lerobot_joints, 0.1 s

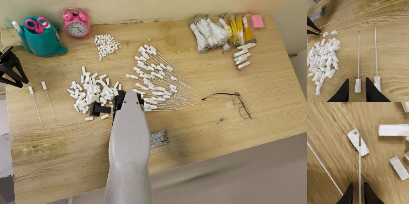R joints -47 -35 74 85 34 -4 77, 561 -107 13, 1 0 -100, 72 69 1, 14. L joints -19 34 -5 -111 -21 -28 61, 385 165 73, 18 -80 -57, -77 25 -59, 21. Camera 407 -173 776, 35 5 -94, 72 -65 24
{"right_j1.pos": -46.9, "right_j2.pos": -34.7, "right_j3.pos": 73.7, "right_j4.pos": 84.6, "right_j5.pos": 33.6, "right_j6.pos": -4.5, "right_j7.pos": 76.7, "right_grip.pos": 16, "left_j1.pos": -18.5, "left_j2.pos": 34.1, "left_j3.pos": -4.7, "left_j4.pos": -111.2, "left_j5.pos": -21.4, "left_j6.pos": -28.3, "left_j7.pos": 61.5, "left_grip.pos": 24}

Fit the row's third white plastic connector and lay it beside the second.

{"right_j1.pos": -46.7, "right_j2.pos": -34.6, "right_j3.pos": 73.7, "right_j4.pos": 84.3, "right_j5.pos": 33.8, "right_j6.pos": -4.6, "right_j7.pos": 76.4, "right_grip.pos": 0, "left_j1.pos": -18.5, "left_j2.pos": 34.1, "left_j3.pos": -4.7, "left_j4.pos": -111.2, "left_j5.pos": -21.4, "left_j6.pos": -28.3, "left_j7.pos": 61.5, "left_grip.pos": 24}
